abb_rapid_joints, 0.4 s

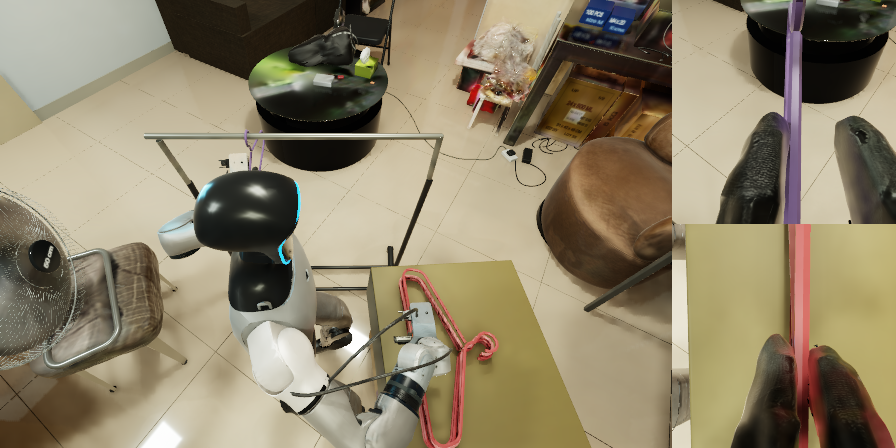R joints -48 -46 53 -5 20 46 51, 288 -72 808, 9 45 -89, 99 -11 5, 6. L joints 84 9 43 -36 -74 -8 28, -82 443 902, 11 94 -33, 99 -11 4, 21. Camera 73 -269 1584, 8 58 -81, 99 -14 0
T_ROB_R: MoveAbsJ [-47.8,-45.8,52.9,-4.9,20.4,46.4,51.3], vmax, fine, tool0;
T_ROB_R: g_MoveTo 6.2;
T_ROB_L: MoveAbsJ [83.7,8.5,43.2,-35.7,-73.9,-7.5,27.8], vmax, fine, tool0;
T_ROB_L: g_MoveTo 21.5;

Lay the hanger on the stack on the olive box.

T_ROB_R: MoveAbsJ [-47.3,-45.8,51.1,-4.9,20.3,46.6,51.3], vmax, fine, tool0;
T_ROB_R: g_MoveTo 0.0;
T_ROB_L: MoveAbsJ [85.3,8.6,44.3,-35.3,-74.0,-7.5,28.1], vmax, fine, tool0;
T_ROB_L: g_MoveTo 22.2;
